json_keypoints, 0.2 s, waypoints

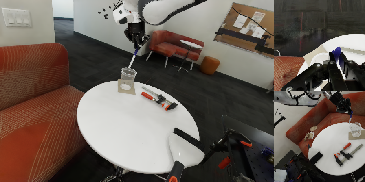R 732 -260 265, -2 -60 -80, -100 2 1, 14. Camera 489 410 424, 22 -83 -51, -89 -39 25
{"arm": {"points": [734.1, -187.4, 360.6, 749.3, -260.2, 265.0, 715.1, -259.6, 265.2]}}

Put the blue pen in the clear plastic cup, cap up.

{"arm": {"points": [744.5, -186.5, 345.0, 754.8, -263.7, 253.2, 734.8, -263.9, 253.3]}}
